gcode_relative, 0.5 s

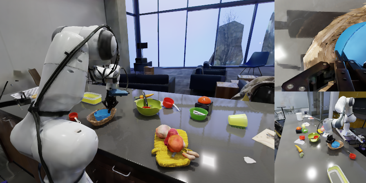R 418 421 51, -26 3 -96, -96 9 26, 2. Camera -37 -377 504, 65 69 -33, 71 -70 -6

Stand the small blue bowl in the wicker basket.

G91 G1 X0.1 Y0.4 Z0.1 A-0.3 B0.2 C-0.3 S42.5
